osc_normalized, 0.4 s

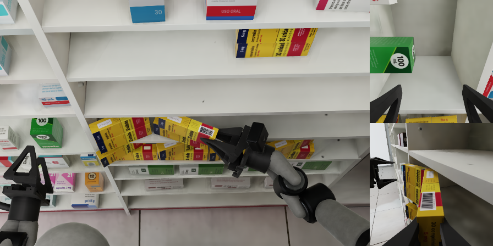R 363 13 -57, 41 91 6, 91 -41 0, 16. L 341 369 -89, 100 -9 1, -1 1 100, 70. Camera 16 70 810, 40 -1 -92, -3 -100 0

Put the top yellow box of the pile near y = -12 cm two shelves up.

[-0.213, -0.100, 0.097, -0.006, 0.007, 0.002, 0.78, 0.000, 0.000, 0.000, 0.000, 0.000, 0.000, -0.53]
